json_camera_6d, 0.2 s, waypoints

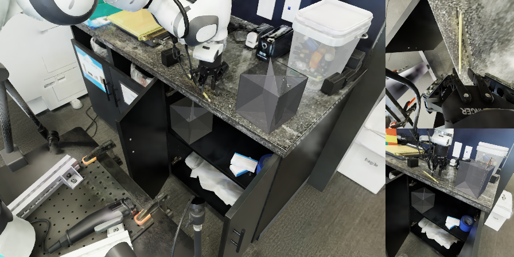R 52 -145 1020, -5 64 76, 91 -28 29, 37. Camera 1055, 0 -70 -71
{"arm": {"position": [0.052, -0.145, 1.020], "rotation": [-0.401, -0.712, 0.576, 0.915, -0.280, 0.291], "gripper": 0.037}}

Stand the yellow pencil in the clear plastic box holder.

{"arm": {"position": [0.059, -0.136, 1.030], "rotation": [-0.417, -0.706, 0.573, 0.908, -0.297, 0.295], "gripper": 0.036}}
